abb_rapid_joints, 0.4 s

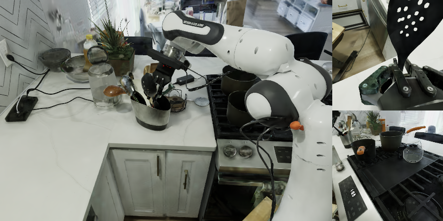R joints -4 19 -4 -82 39 88 51, 629 83 230, -11 62 -78, 90 39 18, 21. Camera 30 471 762, 61 -47 -64, -61 -79 0
MoveAbsJ [-4.3,18.8,-4.2,-82.2,38.6,87.7,50.7], vmax, fine, tool0;
g_MoveTo 20.7;

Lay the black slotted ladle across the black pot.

MoveAbsJ [-2.2,10.9,-3.6,-80.1,39.3,80.6,60.2], vmax, fine, tool0;
g_MoveTo 0.0;
